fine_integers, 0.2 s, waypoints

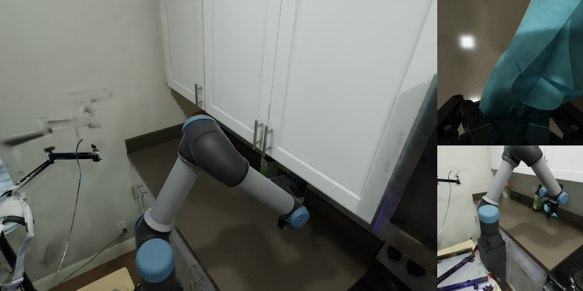R 602 -46 92, 0 0 -100, 100 -5 0, 1. Camera -162 -565 1054, 50 69 -53, 81 -58 0
60158,-4568,9224,-22793,-21609,-22,82

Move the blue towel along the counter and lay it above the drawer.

64603,-9459,6527,-24043,-20214,-24,5
